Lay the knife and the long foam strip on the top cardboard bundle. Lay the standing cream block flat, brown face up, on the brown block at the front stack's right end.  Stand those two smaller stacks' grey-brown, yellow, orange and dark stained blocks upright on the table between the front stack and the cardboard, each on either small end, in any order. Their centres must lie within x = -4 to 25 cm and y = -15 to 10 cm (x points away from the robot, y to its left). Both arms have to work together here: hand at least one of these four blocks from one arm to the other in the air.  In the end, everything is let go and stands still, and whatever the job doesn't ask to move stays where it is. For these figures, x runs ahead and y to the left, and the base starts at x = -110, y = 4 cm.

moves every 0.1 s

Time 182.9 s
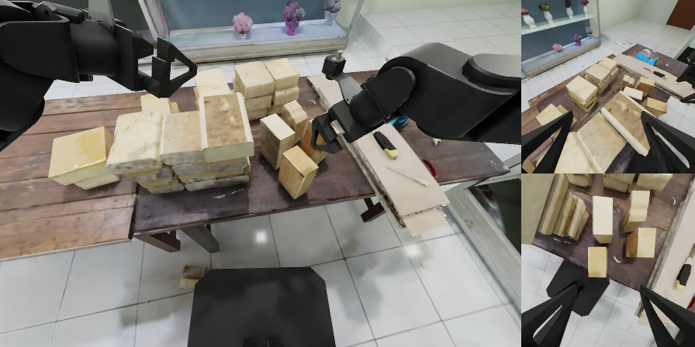C560 R537577319480594528583501556096e618524291 L463548333549551571583500444099e376546262

R521467495503501501507
R507484499503500501500
R499496496
R500497496
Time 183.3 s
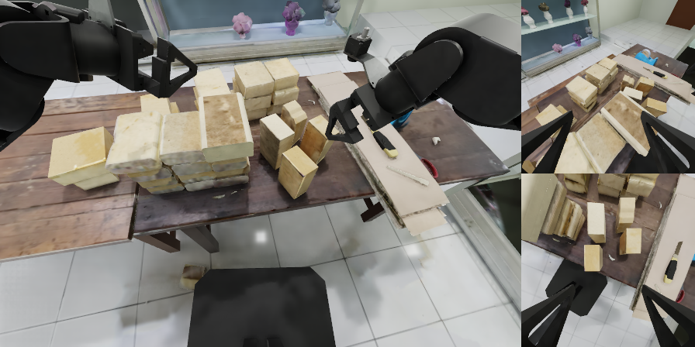C560 R541571319480593531584500555099e623519286 L463548333549551571583500444099e376546262

R499498496
R500499496
R500498497
R500498499
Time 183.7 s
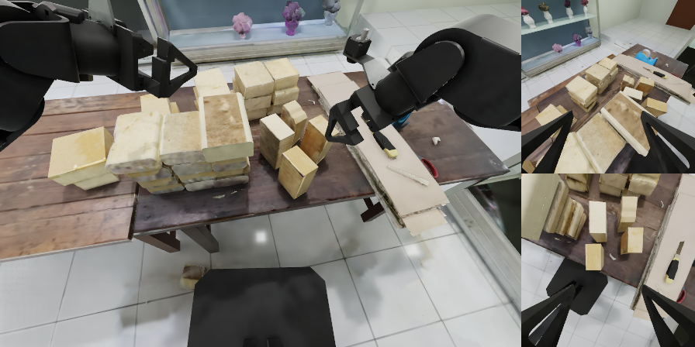C560 R541571318479593530583501556099e623519286 L463548333549551571583500444099e376546262

R500498500
hold
hold
hold
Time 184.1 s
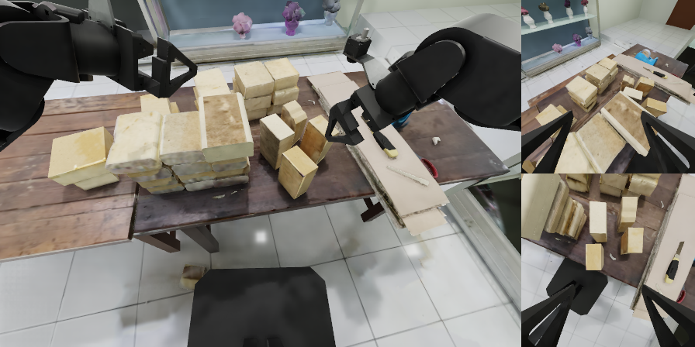C560 R541570318479593530583501556099e623519286 L463548333549551571583500444099e376546262

hold
hold
hold
hold
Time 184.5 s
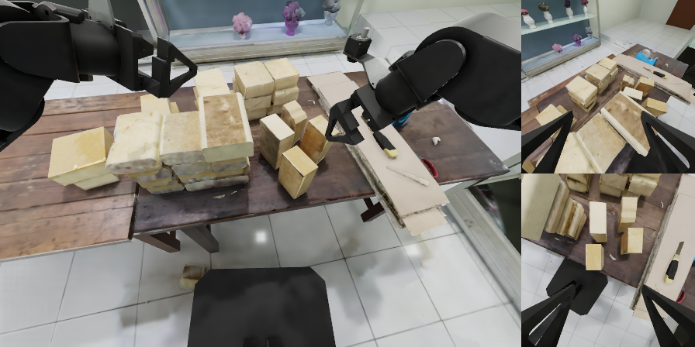C560 R541570318479593530583500556099e623519286 L463548333549551571583500444099e376546262

hold
hold
hold
hold
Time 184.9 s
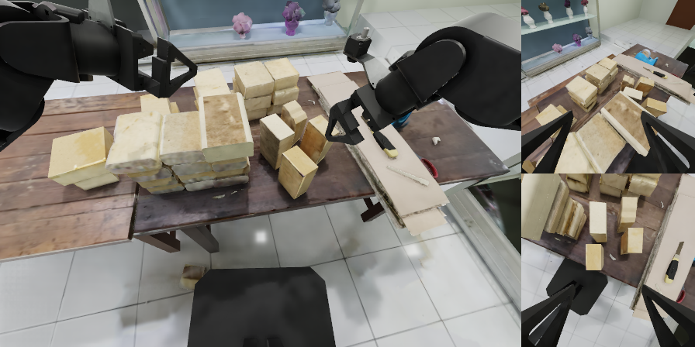C560 R541570318479593530583500556099e623519286 L463548333549551571583500444099e376546262

done
